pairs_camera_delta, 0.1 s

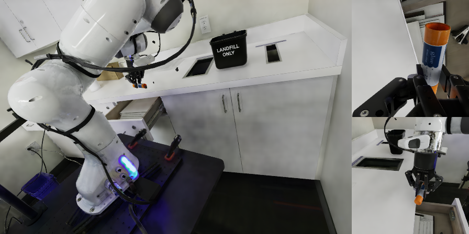R -231 -195 1039, 4 76 65, -58 55 -60, 26. Camera 374, -30 -80 -51

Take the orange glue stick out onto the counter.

position x=+25 y=-17 z=+15 rotation rx=-0.9 ry=-1.8 rz=-3.2 grip=-26
